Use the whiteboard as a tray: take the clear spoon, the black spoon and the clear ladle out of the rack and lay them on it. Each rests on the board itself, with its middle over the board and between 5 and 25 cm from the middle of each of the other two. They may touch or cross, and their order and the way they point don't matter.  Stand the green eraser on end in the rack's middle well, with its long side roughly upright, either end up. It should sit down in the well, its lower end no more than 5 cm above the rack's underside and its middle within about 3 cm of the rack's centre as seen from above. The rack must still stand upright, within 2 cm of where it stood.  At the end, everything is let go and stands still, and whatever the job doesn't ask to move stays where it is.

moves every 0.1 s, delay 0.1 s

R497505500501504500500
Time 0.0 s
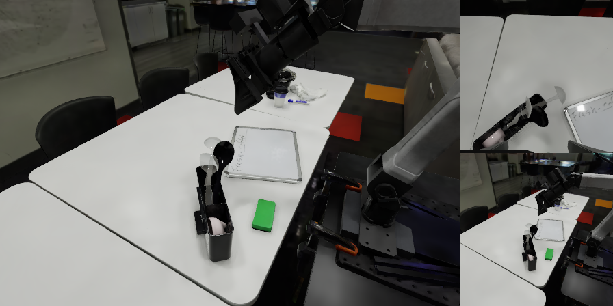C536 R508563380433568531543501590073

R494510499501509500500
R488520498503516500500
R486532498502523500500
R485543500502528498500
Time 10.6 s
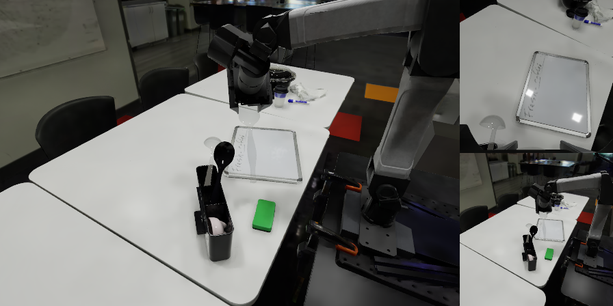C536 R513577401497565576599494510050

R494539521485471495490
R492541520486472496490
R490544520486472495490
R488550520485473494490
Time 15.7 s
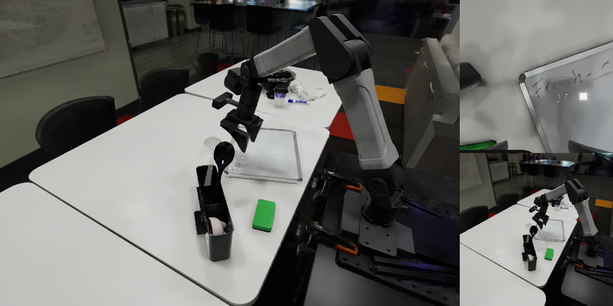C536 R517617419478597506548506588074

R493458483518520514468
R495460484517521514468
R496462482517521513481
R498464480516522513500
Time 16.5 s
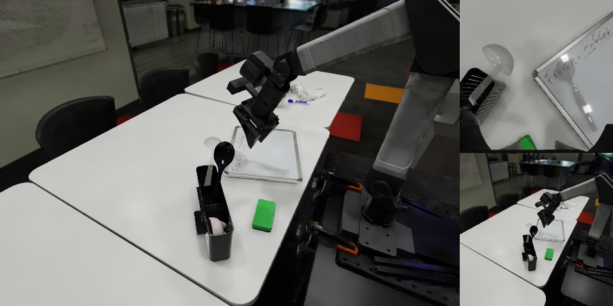C536 R519601397466587536573500568042

R486484476516530517500
R483488479516531518500
R479494483516532518500
R476498485516532519500
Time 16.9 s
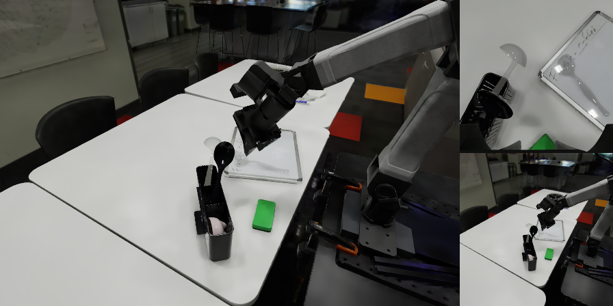C536 R515600385466578552585501553042

R473502488515531519500
R471510490515530518500
R471515493514528517500
R468512494514527518500
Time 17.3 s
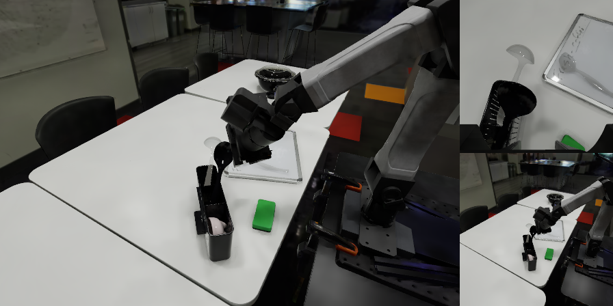C536 R508605377473569567594504534042

R462507497514526521500
R458502498514524522500
R469497501512519519500
R480498508511516515500
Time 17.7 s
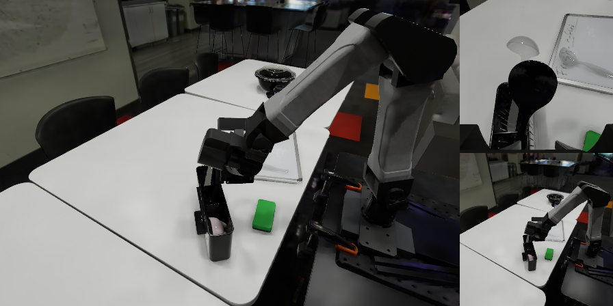C536 R498613373480559578598513515042

R488498514510514512500
R490498513508511509500
R491497513507508507500
R491495514505505506500
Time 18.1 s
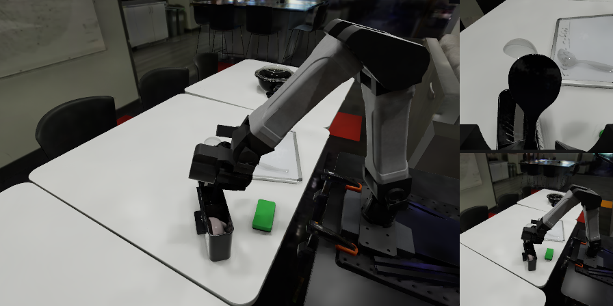C536 R495616375485553583598519506042

R490494515505504506500
R489495516505503506500
R489496514505502506500
R490497512504501505500
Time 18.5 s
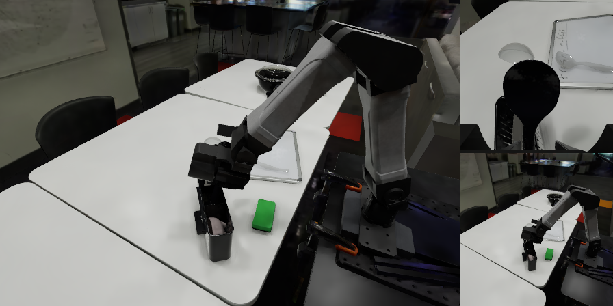C536 R495617378487552584598521503042

R492498512504501504500
R494499511504501502500
R496500508504500501500
R497500505503500501500
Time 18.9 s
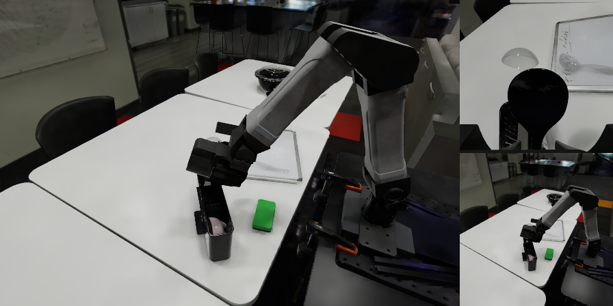C536 R493617381486551585597523502042

R497498504503501502500
R498499504503501502500
R499499504503501502500
R499499504503501502500
